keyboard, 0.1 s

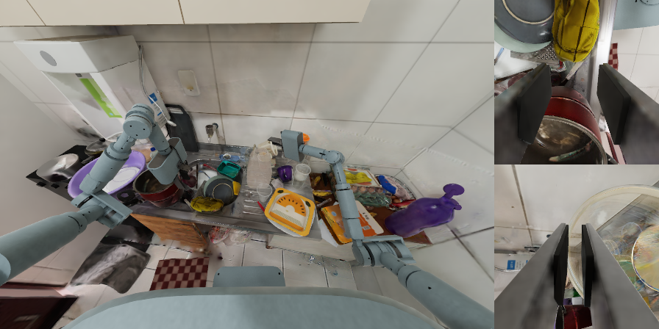R 126 450 604, -64 27 72, 31 95 -9, 10. L -277 477 352, 0 100 1, -11 1 -99, 40. Base. Camera 680, -1 73 69, 100 1 0

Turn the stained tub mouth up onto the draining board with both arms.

R> d1 r4 x10 L> x1
